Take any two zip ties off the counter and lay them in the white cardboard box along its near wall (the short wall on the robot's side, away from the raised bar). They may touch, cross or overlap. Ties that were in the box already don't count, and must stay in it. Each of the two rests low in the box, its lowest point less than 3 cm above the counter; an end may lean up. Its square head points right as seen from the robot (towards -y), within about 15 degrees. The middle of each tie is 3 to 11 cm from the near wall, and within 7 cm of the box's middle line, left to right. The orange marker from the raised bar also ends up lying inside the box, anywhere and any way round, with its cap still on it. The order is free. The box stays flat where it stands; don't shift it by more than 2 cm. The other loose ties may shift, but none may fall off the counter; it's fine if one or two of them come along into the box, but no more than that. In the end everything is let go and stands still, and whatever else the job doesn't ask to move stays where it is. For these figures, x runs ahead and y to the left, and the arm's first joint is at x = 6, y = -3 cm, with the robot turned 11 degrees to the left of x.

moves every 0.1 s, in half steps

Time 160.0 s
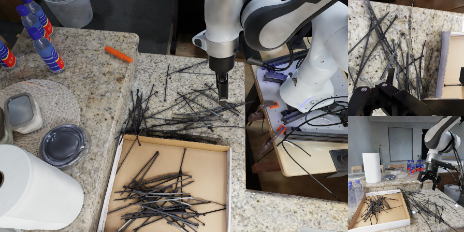C563 R536668351512595473495473404088e636555388

R497506522503500501460
R493512545505500502460
R488520572510502505460
R485526595513502506470
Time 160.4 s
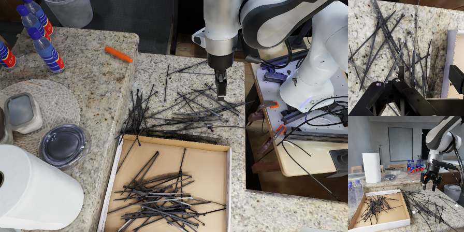C563 R535670357512596475495476403059e635555388

R484528597513500508480
R484530599513500508490
R484530599513500508500
R483530602513500508500
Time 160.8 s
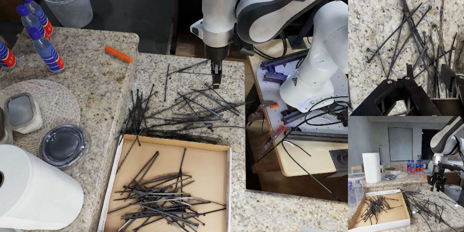C563 R533673370509598481493482402044e634555388

R489524576509498507500
R487524577509498507500
R487524581511498507500
R485528595513500508500
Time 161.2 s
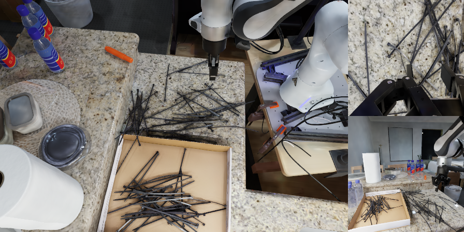C563 R532676380507599485493485401044e633555388

R488522574511500507500
R487524577511500507500
R487524581513498506500
R485526588513498508500
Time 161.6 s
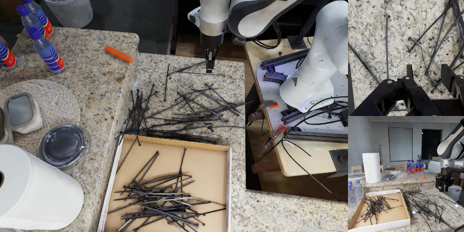C563 R530679392505600491492492401044e631555388

R488522574511498507500
R490520567508498506500
R491518558508498506500
R492516554508498506500
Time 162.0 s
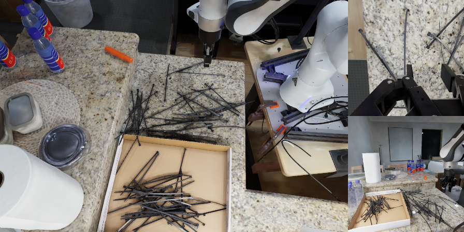C563 R528682401503600495491495400044e628555389

R492514550508498504500
R492512543506498504500
R493510539506498504500
R493508534506498504500
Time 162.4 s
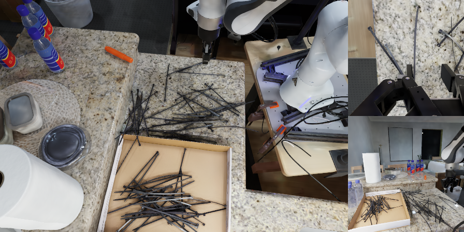C563 R528684406502600497490498400044e626555389

R493506534505498502500
R492506532505498502500
R492506532505498502500
R491504529503496503500
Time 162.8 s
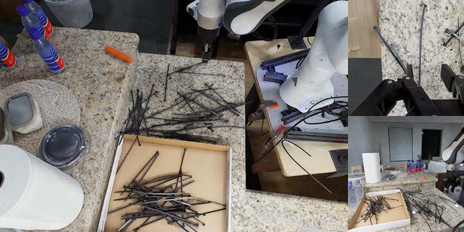C563 R528685408502600499490499400044e625555389

R492502524
R492500520
R491498516
R493498515
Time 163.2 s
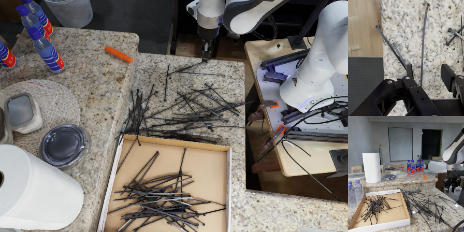C563 R528685409501600499491499400044e625555389

R494498513
R495500510
R498500505
hold
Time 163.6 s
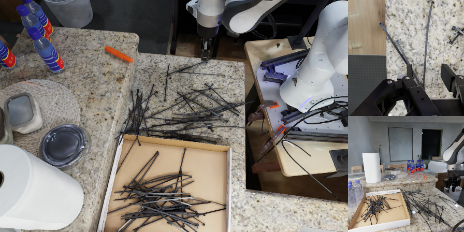C563 R527685411501600500492500400044e625555390

hold
hold
hold
R499524492500502500480
R498548484500504500480
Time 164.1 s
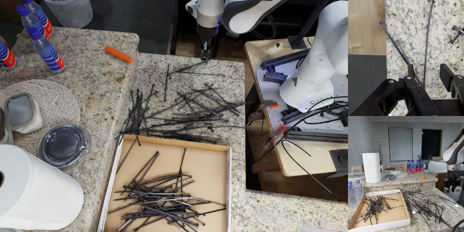C563 R527685411500600500492500400041e624555390

R500576477500506500484
R503590471500506500494
R503586467499508498500
R503574467497508499500
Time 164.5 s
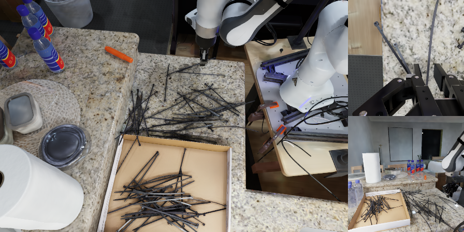C563 R526697410501600501493501400024e615556390

R502560470498510501500
R501546474496510501500
R502534476496508501500
R503528478496508501500
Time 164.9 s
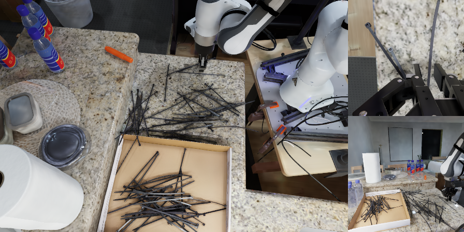C563 R526703410501600501492501400024e608558390

R503524478496508501500
R505522477496506501500
R505522479496506501500
R505522479496506501500
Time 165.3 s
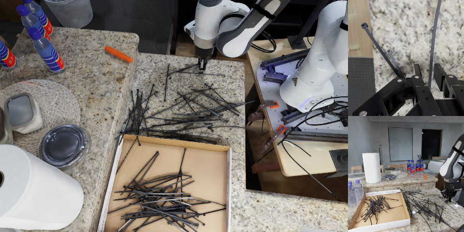C563 R526707409500600501491501400024e605559390

R505520479496506501500
R505514479
R505508479
R505504479
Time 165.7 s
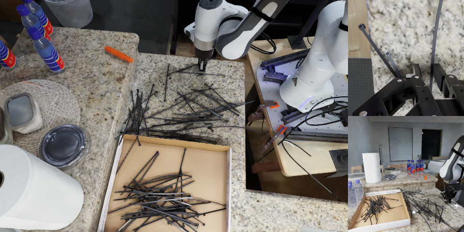C563 R526709409500600501490501400024e603559390

R505502479
R506502481
R506500487
R504498494
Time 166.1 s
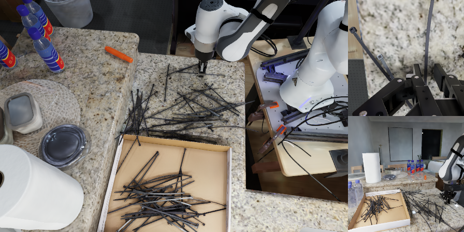C563 R526709407500600500489500401024e603559389

R504496499
R503496501
R501496502
R501496502
R501494502
R501496502
R503496501
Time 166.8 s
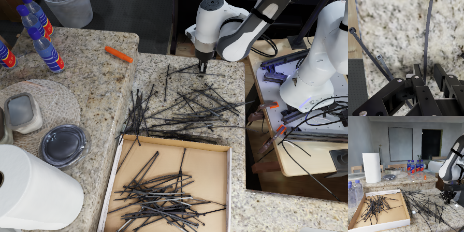C563 R526709407500600500489500401024e604559389

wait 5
R499504503
R499508503
R497510503
R495514504
R495516504
R495520504
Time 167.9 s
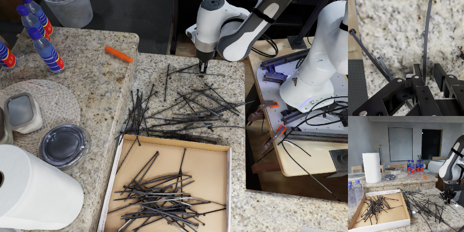C563 R527709406500600500488500401024e604559389

R495524504
R495526504
R492526503
R492528503
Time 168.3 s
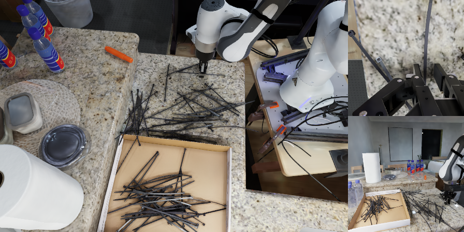C563 R527710406500600499488499401024e603559389

R492530503
R494534502
R494538502
R500500500500500500500
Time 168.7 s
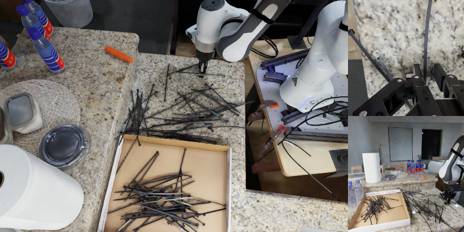C563 R526710407499600499487499401024e603559389

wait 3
R500504500
R500506500
R500506500500500500475
R500506500500500500476
R500506500500500500479
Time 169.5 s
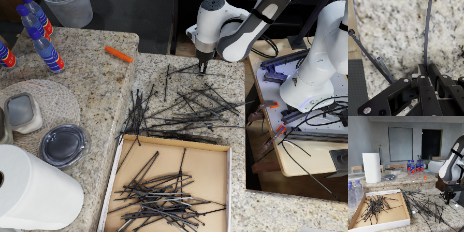C563 R526710407499600499487499401007e603559389

R500506500500500500489
R500506500
R500506500
R500506500
R500506500
R500506500
R500506500
R500506500
R503484490
R506462481
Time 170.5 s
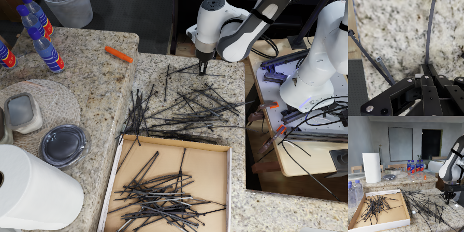C563 R526710406499600499487499401003e605559389

R511426466
R519392451
R525368440
R531354438
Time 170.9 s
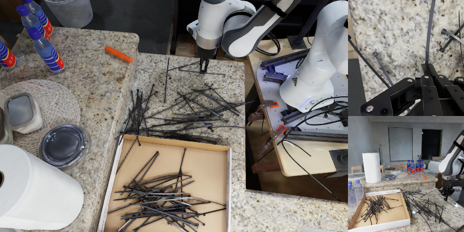C563 R526701402498600499486498401003e613557389

R529388456
R525428476
R523466492
R519488500504498494497
